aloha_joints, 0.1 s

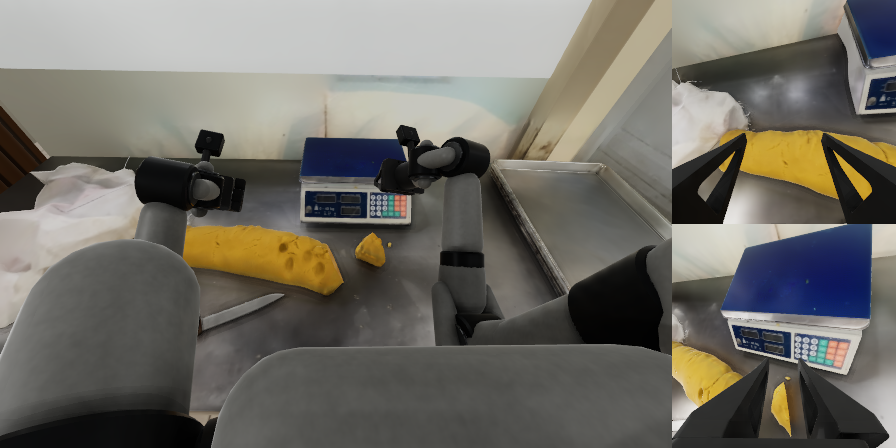R joints -3 -8 -2 -124 19 87 6, 589 -77 168, 63 34 -69, 18 -94 -30, 35. L joints 5 26 15 -143 17 85 -3, 529 306 188, 73 13 -67, -2 -98 -21, 89. Torso joints 697. Base. Camera 62 57 578, 69 -3 -73, -2 -100 2
[0.086, 0.459, 0.267, -2.504, 0.297, 1.491, -0.045, 0.99, -0.049, -0.144, -0.027, -2.163, 0.335, 1.527, 0.103, 0.39, 0.697, 0.000, 0.000, 0.000]

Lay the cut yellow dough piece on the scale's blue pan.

[0.086, 0.459, 0.267, -2.504, 0.297, 1.491, -0.045, 0.99, -0.049, -0.146, -0.027, -2.163, 0.337, 1.527, 0.103, 0.39, 0.697, 0.000, 0.000, 0.000]
